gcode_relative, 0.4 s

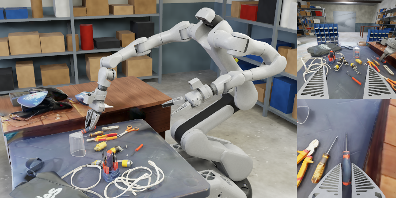R 691 -127 30, 37 3 -93, 42 -90 14, 26. L 349 247 232, 94 -3 -33, -3 -100 1, 119. Camera 989 1682 864, -33 -88 -34, -94 35 0

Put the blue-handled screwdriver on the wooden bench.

T1 G91 G1 X-7.6 Y-2.1 Z13.8 A0.0 B0.5 C0.1 S21.8
